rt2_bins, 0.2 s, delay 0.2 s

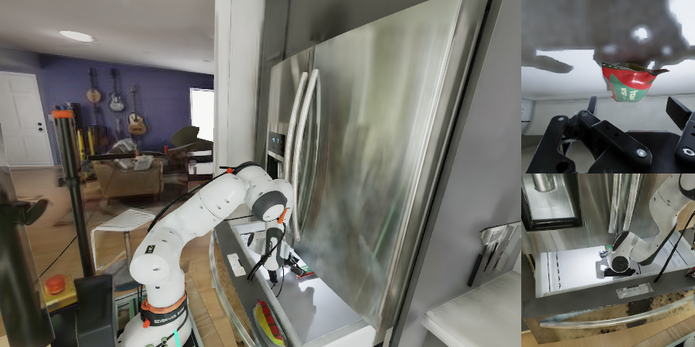R 662 40 -142, 79 -27 -55, 34 94 3, 88. Camera -84 -608 594, 54 80 -25, 83 -55 7

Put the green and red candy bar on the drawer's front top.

0 130 127 124 128 128 128 2
